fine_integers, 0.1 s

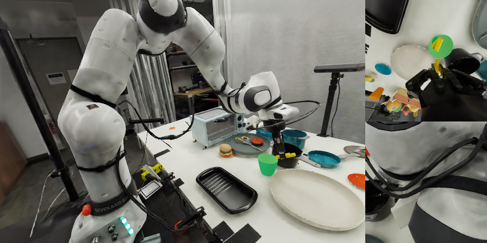R 624 -121 117, 10 -22 -97, 81 58 -5, 20. Camera 61 -420 504, 40 86 -32, 87 -46 -16
62435,-12115,11711,13411,26177,-2238,1990

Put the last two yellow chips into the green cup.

61103,-9382,12848,14305,24336,-3078,3
